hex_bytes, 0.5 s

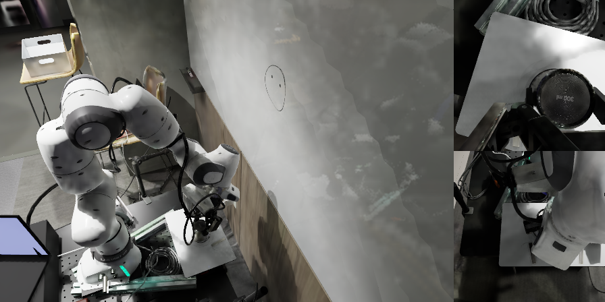R -100 976 646, -32 90 -30, -65 2 76, 62. Camera 1107, 0 67 74, 100 0 0

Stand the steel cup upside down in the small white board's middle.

79484A8CA7F380D83BC22
